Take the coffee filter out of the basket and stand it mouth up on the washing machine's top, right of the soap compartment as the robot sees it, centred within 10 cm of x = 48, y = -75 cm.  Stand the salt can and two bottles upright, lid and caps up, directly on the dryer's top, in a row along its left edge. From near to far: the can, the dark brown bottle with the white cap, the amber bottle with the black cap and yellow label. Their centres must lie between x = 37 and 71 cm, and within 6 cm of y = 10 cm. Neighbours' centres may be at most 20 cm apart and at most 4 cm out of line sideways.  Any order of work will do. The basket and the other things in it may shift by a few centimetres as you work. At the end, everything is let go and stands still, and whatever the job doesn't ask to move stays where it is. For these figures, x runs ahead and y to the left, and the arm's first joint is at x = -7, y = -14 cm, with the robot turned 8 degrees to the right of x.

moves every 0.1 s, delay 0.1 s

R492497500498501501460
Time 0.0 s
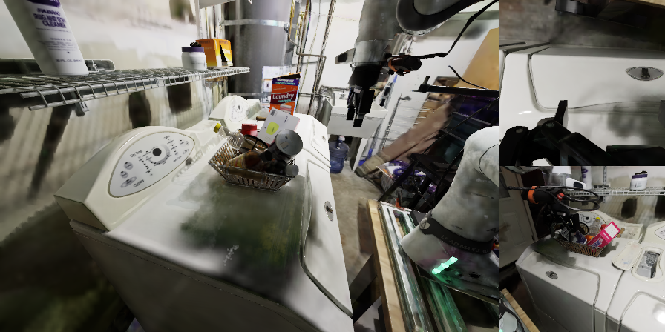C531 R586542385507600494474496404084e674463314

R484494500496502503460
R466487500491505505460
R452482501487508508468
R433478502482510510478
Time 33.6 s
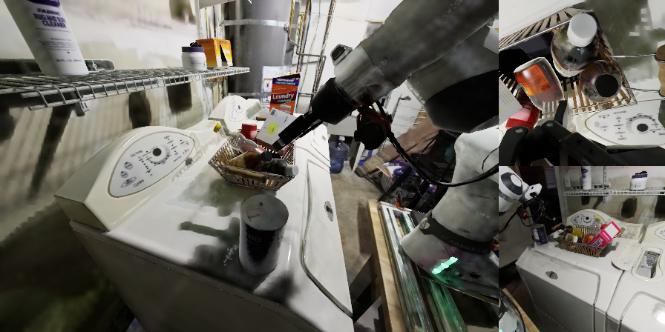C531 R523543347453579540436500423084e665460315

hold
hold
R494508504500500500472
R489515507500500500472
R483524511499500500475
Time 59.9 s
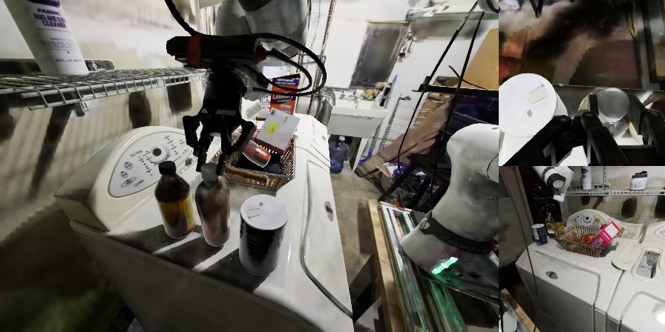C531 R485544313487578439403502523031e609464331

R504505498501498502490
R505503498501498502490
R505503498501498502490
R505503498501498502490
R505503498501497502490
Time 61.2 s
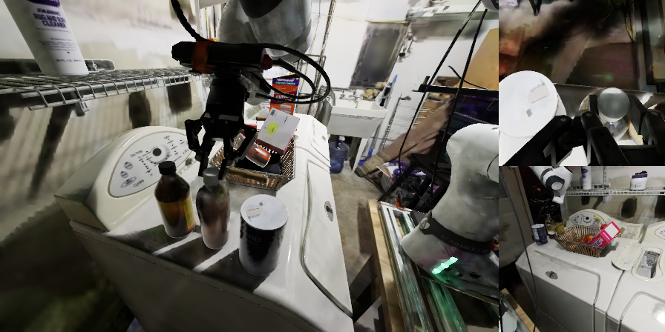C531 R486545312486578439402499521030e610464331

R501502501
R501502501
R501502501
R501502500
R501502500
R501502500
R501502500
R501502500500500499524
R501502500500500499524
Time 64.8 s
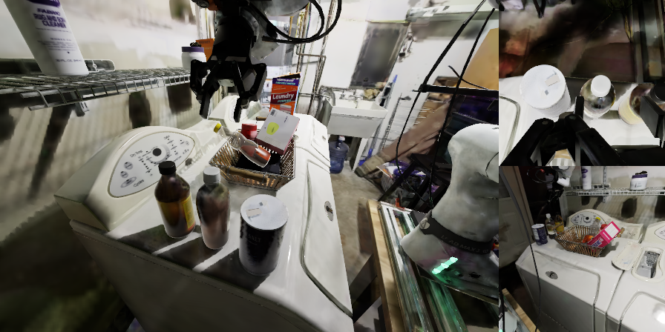C531 R489523325487578439402500521055e613463333

hold
hold
hold
hold
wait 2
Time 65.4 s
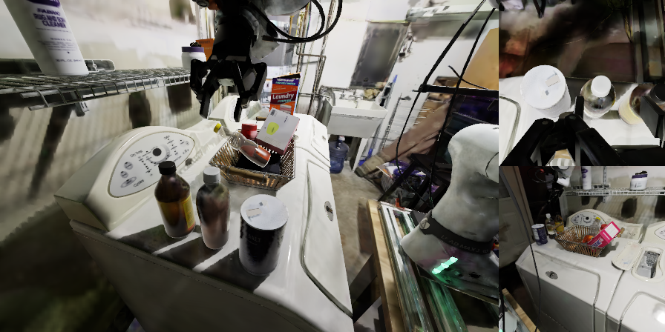C531 R489523324487578439402500521055e613463333

hold
hold
hold
hold
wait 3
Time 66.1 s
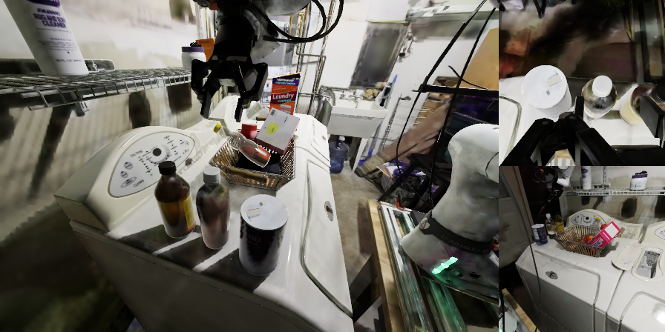C531 R489523324487578439402500521055e613462333

hold
hold
hold
hold
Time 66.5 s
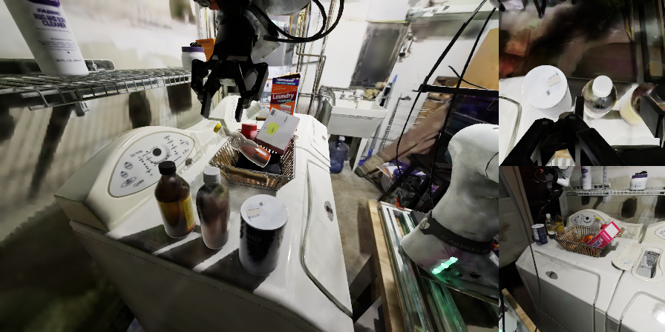C531 R489523324487578439402500521055e613462333

hold
hold
hold
hold
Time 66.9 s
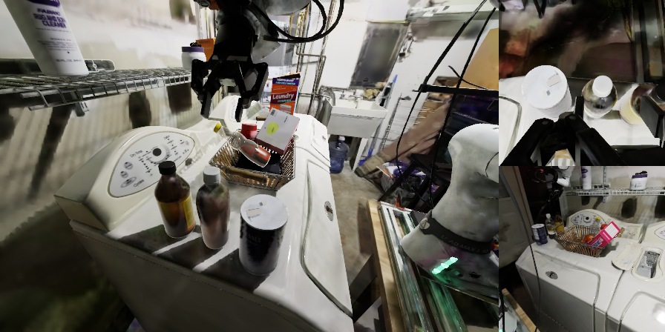C531 R489523324487578439402500521055e613462333

hold
hold
hold
hold
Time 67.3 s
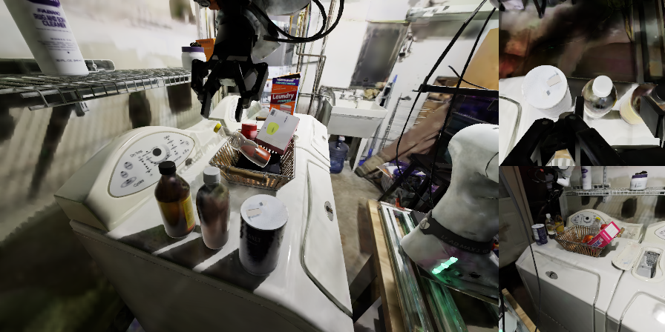C531 R489523324487578439402500521055e613462333

done
